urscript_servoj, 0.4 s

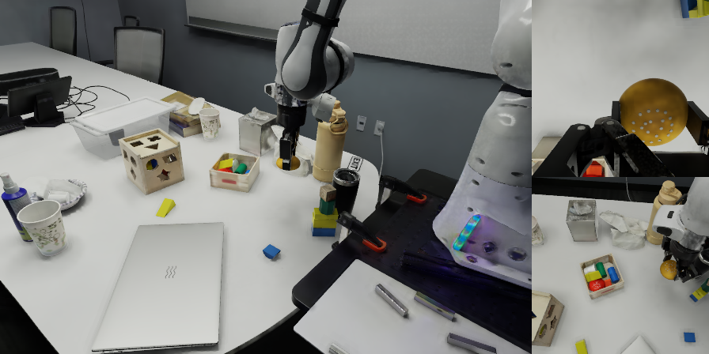R joints -10 24 3 -143 -8 167 -27, 456 -36 162, -1 0 -100, -45 89 1, 61. Camera -13 594 599, 56 -64 -53, -75 -67 1
servoj([-0.1669, 0.4161, 0.0576, -2.4948, -0.1356, 2.9116, -0.4716])
rq_move(77)

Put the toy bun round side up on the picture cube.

servoj([-0.1748, 0.2136, 0.0651, -2.7356, -0.1267, 2.9571, -0.4676])
rq_move(194)
